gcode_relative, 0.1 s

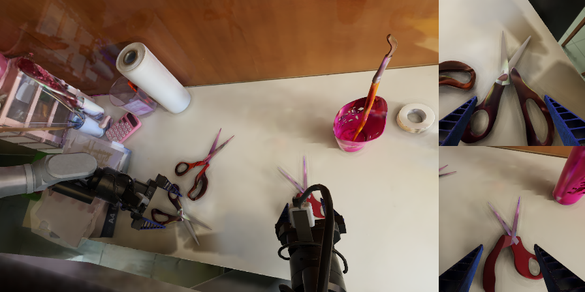R 218 -171 45, 76 19 -62, 24 -97 0, 79. L 164 215 16, -26 -63 -73, -93 38 0, 103. Camera 155 -209 703, 28 38 -88, 12 -93 -36

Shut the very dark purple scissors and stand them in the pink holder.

T1 G91 G1 X0.0 Y0.0 Z0.0 A0.0 B0.0 C0.0 S78.2
T2 G91 G1 X-0.1 Y0.2 Z-1.2
